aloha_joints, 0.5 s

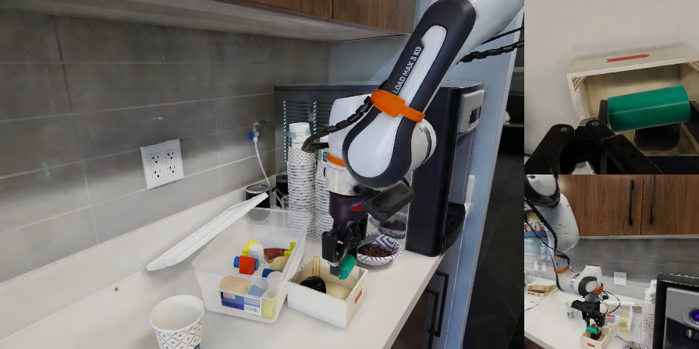R joints -14 4 13 -154 -2 159 -1, 419 1 102, 1 0 -100, -1 100 0, 64. Camera 113 550 488, 67 -69 -29, -72 -69 -3
[-0.248, 0.075, 0.230, -2.682, -0.030, 2.771, -0.012, 0.72]

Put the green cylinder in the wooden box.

[-0.237, 0.193, 0.198, -2.672, -0.095, 2.866, -0.038, 0.27]
